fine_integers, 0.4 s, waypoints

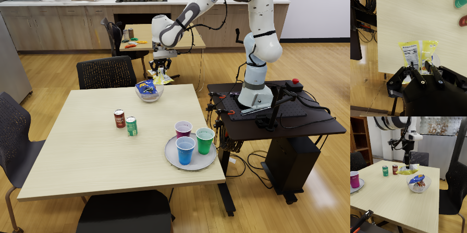R 528 -182 211, 1 -3 -100, 98 22 0, 42. Camera 578 1133 859, -9 -80 -60, -99 11 0
52787,-18202,21071,19494,24361,-245,4206

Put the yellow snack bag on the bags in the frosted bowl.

59591,-23759,19881,19642,24567,-6,2515
